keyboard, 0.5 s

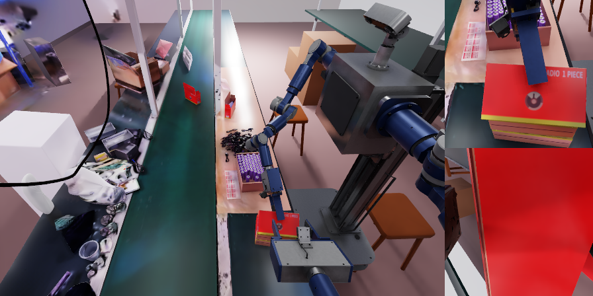R 212 741 454, 17 56 -81, 3 82 57, 59. L 194 580 323, 0 45 89, 100 1 0, 86. Camera 887, 0 66 75, 100 0 0

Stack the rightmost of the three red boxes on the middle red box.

R> r1 w9 z27
